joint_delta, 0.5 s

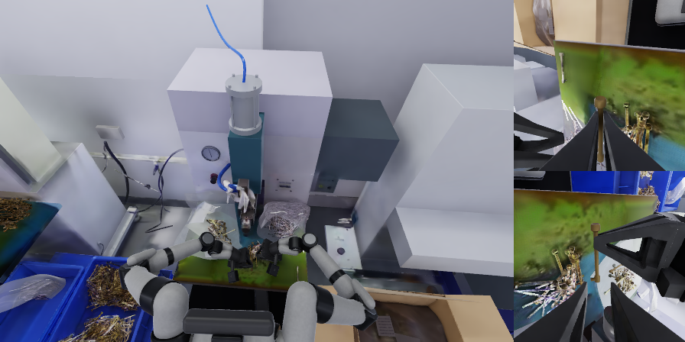R joints -15 52 -26 -116 -48 -56 -42, 374 -54 141, 4 67 -74, 4 74 67, 24. L joints -45 43 -69 -98 -54 -41 -21, 342 -14 106, -8 -66 -75, 1 75 -66, 5. Camera -122 -59 1201, 69 2 -72, 3 -100 0

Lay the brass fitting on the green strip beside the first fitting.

R507492497505490499500501 L499495501498490492507496
